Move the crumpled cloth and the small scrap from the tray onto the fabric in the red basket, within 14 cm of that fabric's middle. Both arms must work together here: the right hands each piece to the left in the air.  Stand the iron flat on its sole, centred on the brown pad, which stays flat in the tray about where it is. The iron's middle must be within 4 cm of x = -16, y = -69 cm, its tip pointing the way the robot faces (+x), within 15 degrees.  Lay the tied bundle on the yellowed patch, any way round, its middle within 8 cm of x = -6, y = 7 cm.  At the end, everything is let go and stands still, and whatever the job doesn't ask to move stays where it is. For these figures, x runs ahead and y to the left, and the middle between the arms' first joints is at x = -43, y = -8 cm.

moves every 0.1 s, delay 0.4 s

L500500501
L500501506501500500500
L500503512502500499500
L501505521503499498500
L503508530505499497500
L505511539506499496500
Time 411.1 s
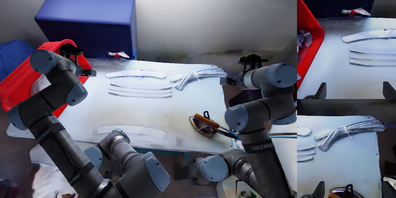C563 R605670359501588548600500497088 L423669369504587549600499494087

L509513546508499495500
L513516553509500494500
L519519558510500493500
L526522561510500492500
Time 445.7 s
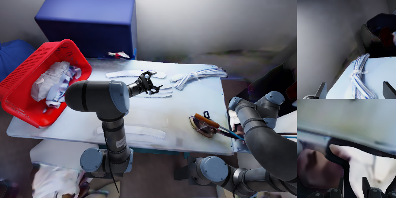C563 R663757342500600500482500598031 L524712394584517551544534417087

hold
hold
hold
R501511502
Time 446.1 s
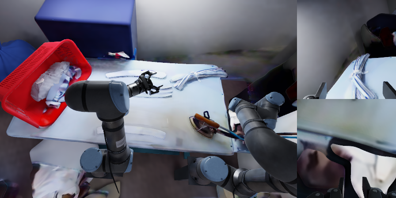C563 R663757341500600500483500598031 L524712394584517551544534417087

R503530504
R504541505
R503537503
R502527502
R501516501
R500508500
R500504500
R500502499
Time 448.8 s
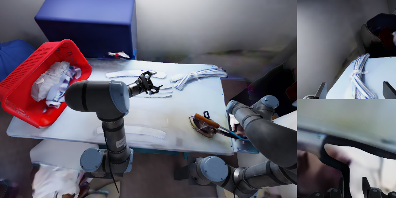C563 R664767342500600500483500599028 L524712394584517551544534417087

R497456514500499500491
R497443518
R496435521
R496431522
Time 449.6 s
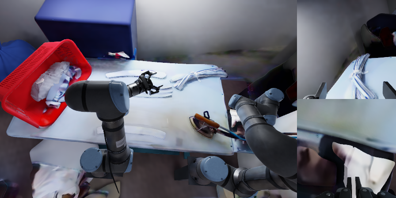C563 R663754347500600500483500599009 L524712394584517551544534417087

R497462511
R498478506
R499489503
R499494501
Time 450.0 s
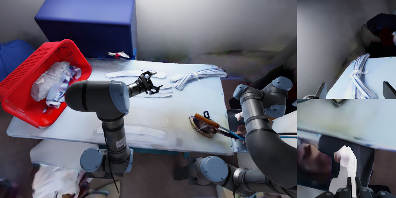C563 R662737353500600500483500599009 L524712394584517551544534417087

R500498500
hold
hold
hold
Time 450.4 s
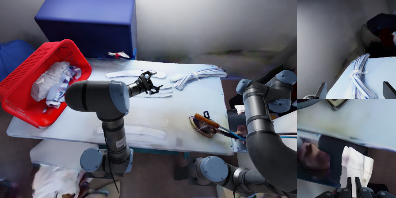C563 R662730355500600500483500599009 L524712394584517551544534417087

hold
hold
hold
hold
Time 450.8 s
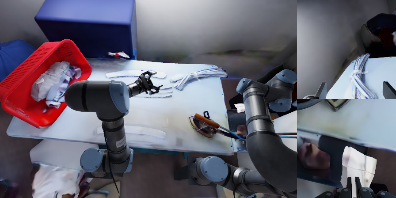C563 R662729355500600500483500598009 L524712394584517551544534417087

hold
hold
hold
hold
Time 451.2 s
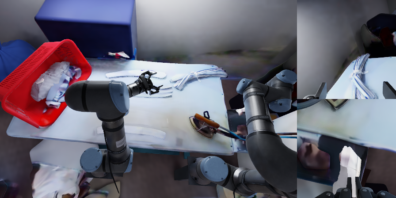C563 R662729355500600500483500598009 L524712394584517551544534417087

hold
hold
hold
hold
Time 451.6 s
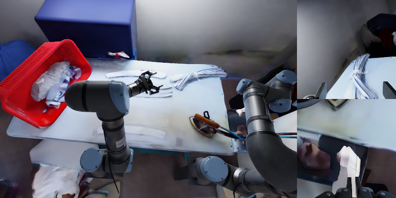C563 R662730355500600500483500598009 L524712394584517551544534417087

hold
R496498506
R485494519500499500492
R467489539500497500492
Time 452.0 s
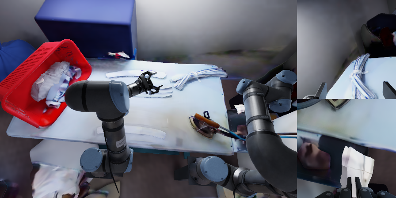C563 R662730355500600500483500598009 L524712394584517551544534417087

R443483562500494500492
R415476581500491500492
R426480568500492500492
R404476576500491500492
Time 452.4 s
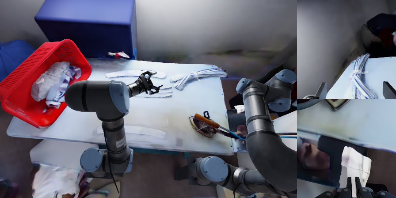C563 R661729356500600500482500598009 L524712394584517551544534417087

R379472579500489500492
R398477563500491500492
R371472565500490500492
R402479545500492500492
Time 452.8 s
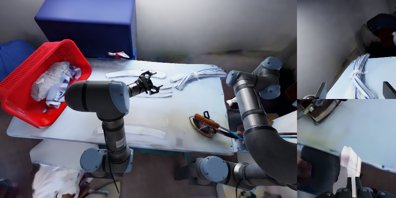C563 R645725372500600500476500597009 L524712394584517551544534417087

R374475545500491500492
R403481531500493500492
R373476529500491500492
R402482519500493500492
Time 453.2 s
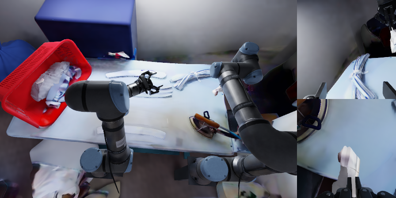C563 R618719389500600500468500595009 L524712394584517551544534417087

R375477515500491500492
R357475507500490500492
R382479503500492500492
R374478495500492500492
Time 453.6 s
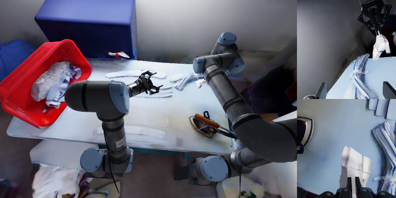C563 R592713398500600500462500592009 L524712394584517551544534417087

R379479487500492500492
R387481483500492500492
R409484483500494500492
R438489486500496500492
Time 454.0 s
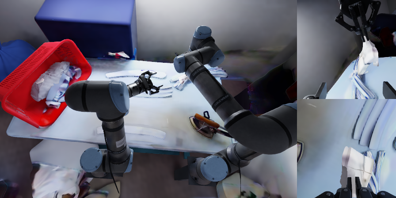C563 R562708401500600500455500589009 L524712394584517551544534417087

R463494491
R481497495
R490499498
R495499499
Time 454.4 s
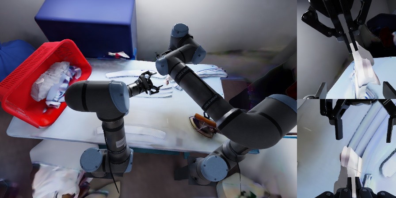C563 R535704397500600500449500586009 L524712394584517551544534417087

R497499499
R499500500
hold
hold
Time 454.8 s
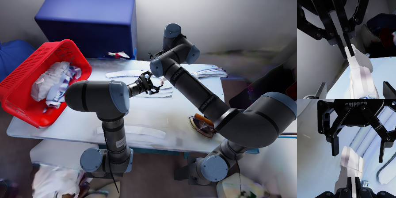C563 R529702396500600500448500585009 L524712394584517551544534417087

hold
hold
hold
hold
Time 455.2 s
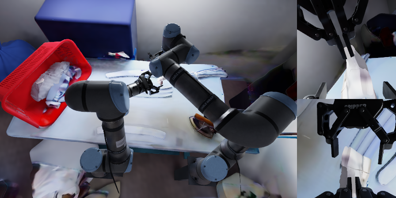C563 R528702395500600500448500585009 L524712394584517551544534417087

hold
hold
hold
hold
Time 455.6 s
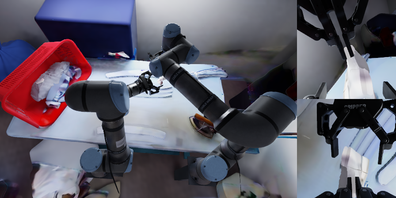C563 R528702396500600500448500586009 L524712394584517551544534417087

hold
L500500500500500500460
L500500500500500500460
L500500500500500500460
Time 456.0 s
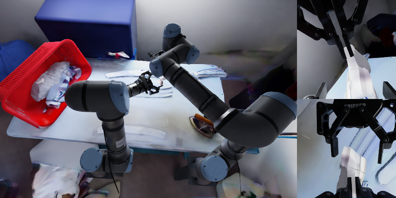C563 R528702396500600500448500586009 L524712394584517551544534417087

hold
L500500500500500500460
L500500500500500500460
L500500500500500500460
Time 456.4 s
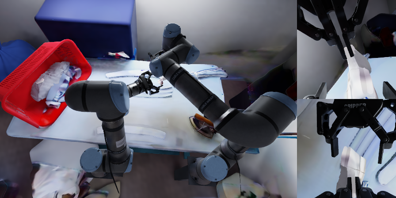C563 R528702396500600500448500586009 L524712394584517551544534417082

L500500500500500500460
L500500500500500500460
L500500500500500500470
L500500500500500500484
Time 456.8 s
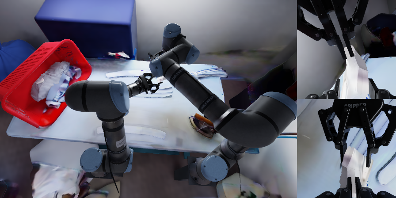C563 R528702396500600500448500586009 L524712394584517551544534417044

L500500500500499500488
L500500500500499500488
L500500500500499500489
hold
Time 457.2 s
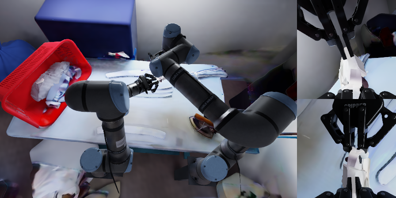C563 R528702396500600500448500586009 L524712394584517551543534416011

hold
hold
hold
hold
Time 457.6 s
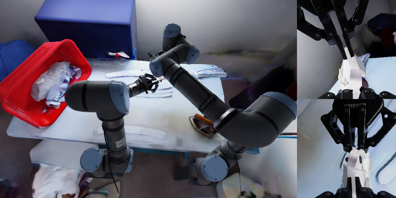C563 R528702396500600500448500586009 L524712394584517551544534417011

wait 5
R500499500500500500523
R500499500500500500523
R502494501500500500538
R504489503500500500538
R510474507500500500540
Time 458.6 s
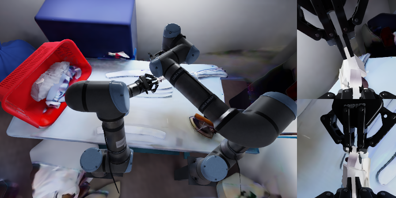C563 R528702396500600500448500585009 L524712394584517552544534417011

R516462510500500500540
R515466509500500500540
R512475507500500500540
R507485504500500500539
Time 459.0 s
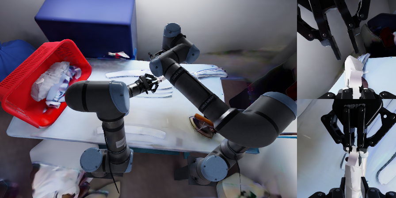C563 R529701396500600500448501586032 L524712394584517551544534417011

R504492502500500500530
R502496501500500500516
R501498501500500500506
hold
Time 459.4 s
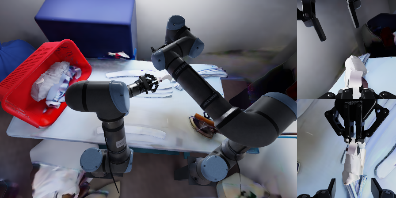C563 R532694398500600500448501586064 L524712394584517552544534417011

hold
hold
hold
hold
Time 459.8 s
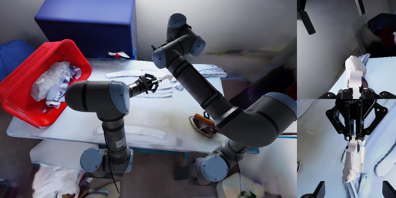C563 R532692398500600500448501586087 L524712394584517552544534417011

hold
L496501505500499501490
L484503517500494502490
L464507534501486504490
L439510554502477506490
L409514572503468508490
L378516584503459510490
L397514567503466509490
L373514568502460510490
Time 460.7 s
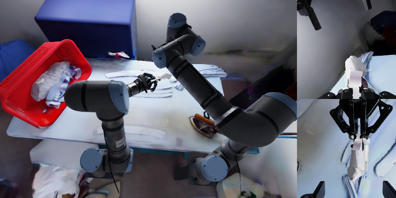C563 R532692398500600500448500586087 L520713398581518556548535419011

L404511547502471508490
L374512548502463509490
L402509534501472507490
L367510534501462509490
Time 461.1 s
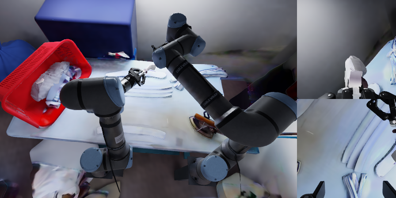C563 R533692398500600500448501586087 L497716416560522577566541437011

L396507523501471507490
L361508519500461510490
L392506511500470508490
L359506503499461510490
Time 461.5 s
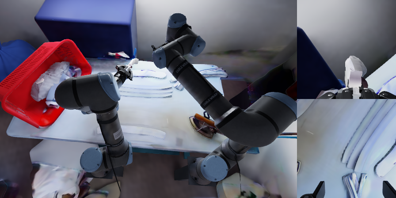C563 R532692398500600500448501586087 L470719427535524591578547458011

L391504498499470507490
L361504486499462509490
L394503486499471507490
L370503472499464509490
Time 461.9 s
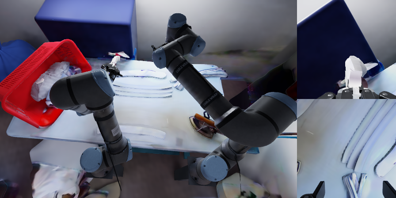C563 R532692398500600500448501586087 L440721432506525597583552481011

L356502457498458510490
L382501461498466508490
L377500448498463508490
L383499440498463507490
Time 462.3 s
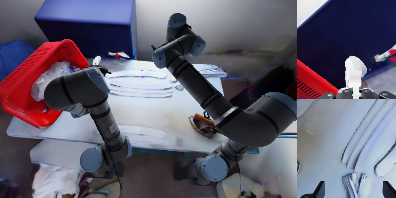C563 R532692398500600499448501586087 L411721431477525594581558504011

L388499435498463507490
L403499437498467506490
L427499449498475505490
L453500465498483503490
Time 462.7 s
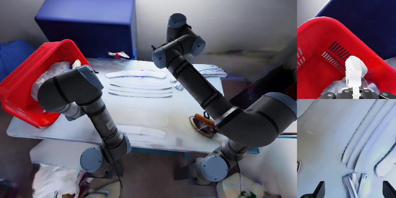C563 R533692398500600499448501586087 L380721421448523582572564527011

L473500479499490502490
L486500489499495501490
L494501495
L497501497
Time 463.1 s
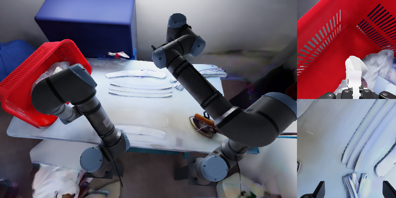C563 R533692398500600499448501586087 L356721407426521564558568545011

hold
hold
hold
hold
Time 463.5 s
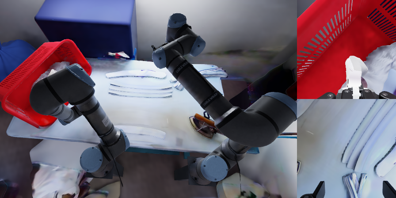C563 R533692398500600499448501586087 L351721403422521559555569548011

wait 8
L496500505499499501490
L492501510498498502490
L489501514496498502490
L486502517495497503490
L486502516495497503490
L486502517495497503490
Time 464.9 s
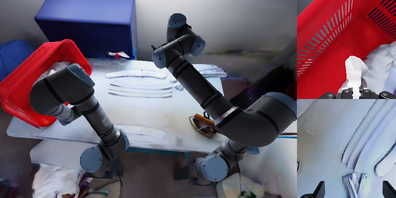C563 R532692398500600499448501586087 L351721402422521559554569547011

L486503517495497503490
L485504518495497503490
L485504519495497504490
L484504519495497504490
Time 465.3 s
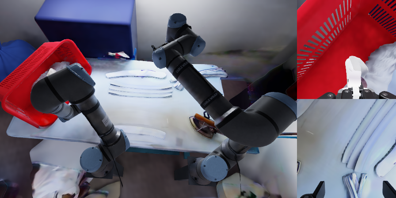C563 R532692398500600499448501586087 L348722406420521556552572546011

L484504519495497504490
L484504519494496504490
L488503515495497503490
L490507514494498503490
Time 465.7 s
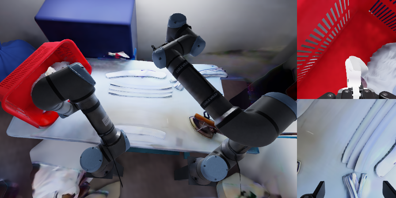C563 R532692398500600499448501586087 L344722410418521553549575544011

L492510514494499504490
L492513515493499504490
L492516515492500505490
L493514513492500505490
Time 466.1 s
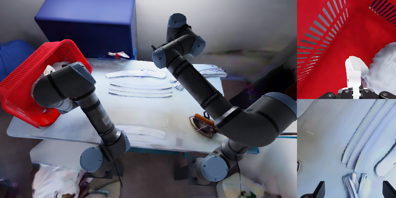C563 R532692398500600499448501586087 L340723414416521550545579542011

L495516512492501505490
L497518510492501505490
L499520510491502505490
L500519508492502505490
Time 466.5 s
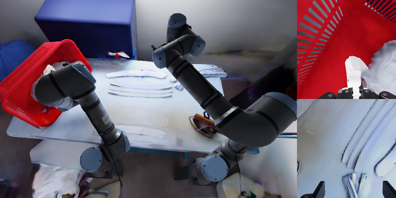C563 R532692398500600500448501586087 L338726418415521548542582538011

L500515506494501503490
L500510504496501502490
L500505502498500501540
L500502501499500501540
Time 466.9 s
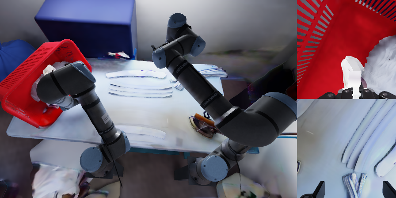C563 R532692398500600500448501586087 L337730420415521548539586532010

L500501501499500500540
L500500501500500500540
L503500506500500500536
L506500511500500500521
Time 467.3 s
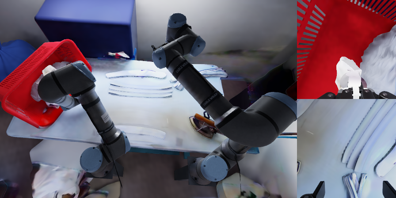C563 R532692398500600500448501586087 L337733421415521548537588528010

L509500516500500500506
L509500516
L511499516
L513498516
